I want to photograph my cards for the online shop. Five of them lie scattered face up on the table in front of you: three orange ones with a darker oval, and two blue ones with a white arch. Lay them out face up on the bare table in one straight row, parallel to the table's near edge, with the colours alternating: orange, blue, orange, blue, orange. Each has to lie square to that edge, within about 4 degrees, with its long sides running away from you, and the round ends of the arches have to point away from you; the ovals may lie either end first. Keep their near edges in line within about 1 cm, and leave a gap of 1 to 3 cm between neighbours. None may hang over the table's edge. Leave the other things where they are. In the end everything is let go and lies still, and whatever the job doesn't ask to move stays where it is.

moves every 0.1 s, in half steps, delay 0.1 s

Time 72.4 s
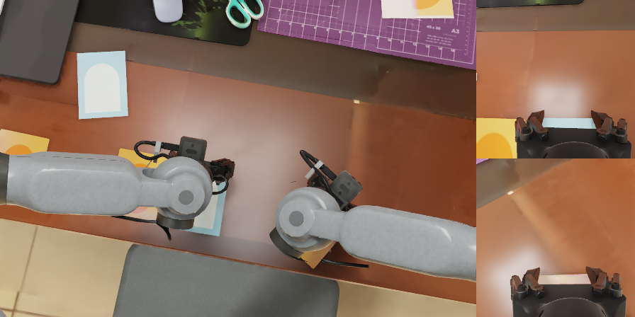C577 R551823309529591531573499432076e604711262 L485822326507591542598500483076e393727298

R526494480505482495500 L477492528
R536492478507478492500 L476490532500496500500
R541492472508472492500 L468488540500494500500
R546494469510468492500 L466488542502494500500
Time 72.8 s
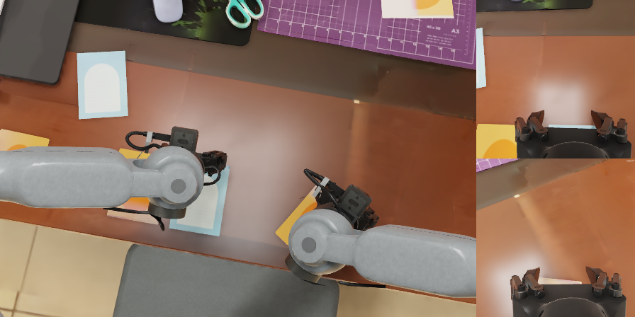C577 R555821307527587540583500444076e609707257 L481821330506591541599501484076e390725297

R548494465510466492500 L460488550502494500500
R547496463510468492500 L456490553500494500500
R543498464513468493500 L450488560502492500500
R541500464511468495500e538474405 L450490560502492500500
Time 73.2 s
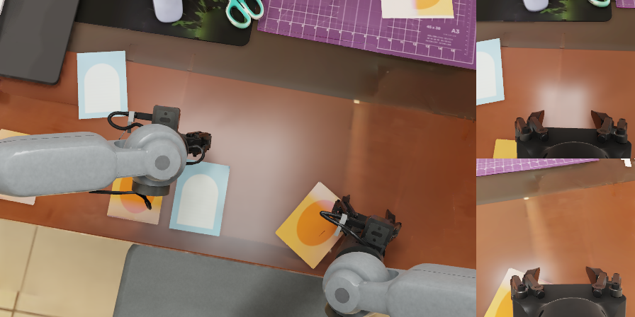C577 R563818303518580557595500470076e617701242 L472819341505591542599500488076e385721296

R536502461511470495500 L449492558500492500500
R535500466513470495500 L450492560500492500500
R525504466512468497500 L450494560502492500500
R528506469512470497500 L448496561502492500500
